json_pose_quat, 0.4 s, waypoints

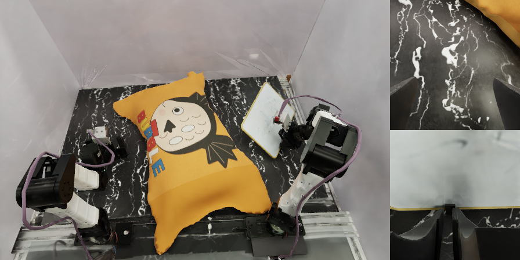R 324 -409 44, 35 49 -80, 84 -54 3, 11. L 352 312 51, 95 -3 -32, 0 -100 8, 89. Camera -166 -36 882, 57 0 -82, -4 -100 -3
{"right": {"position": [0.324, -0.409, 0.044], "rotation": [0.139, -0.831, -0.457, -0.286], "gripper": 0.011}, "left": {"position": [0.352, 0.312, 0.051], "rotation": [0.035, 0.812, 0.022, 0.582], "gripper": 0.089}}

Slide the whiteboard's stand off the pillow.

{"right": {"position": [0.323, -0.406, 0.043], "rotation": [0.149, -0.833, -0.449, -0.287], "gripper": 0.000}}
